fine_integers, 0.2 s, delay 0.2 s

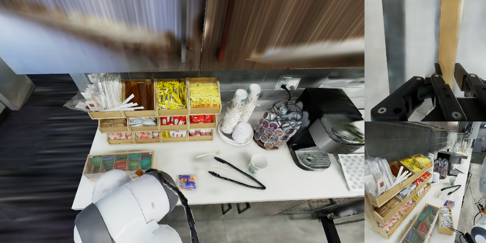R 292 329 -95, 46 9 -88, -88 -8 -47, 24. Camera 160 -2 943, 61 0 -79, 1 -100 1
29192,32918,-9523,-20242,18204,-4112,2444

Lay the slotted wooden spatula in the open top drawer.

29216,32682,-9520,-20374,18144,-4137,0
